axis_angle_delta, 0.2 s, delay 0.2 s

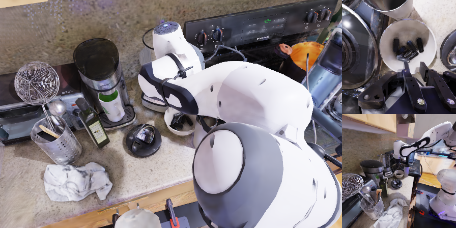R 503 -255 164, 2 -13 -99, -20 97 -13, 27. Camera -12 -60 832, 57 -18 -80, -31 -95 0

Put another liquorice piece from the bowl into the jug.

position: -0.3 -1.0 -3.8; rotation: -0.90 0.40 -0.17 17.5; gripper: 2.6
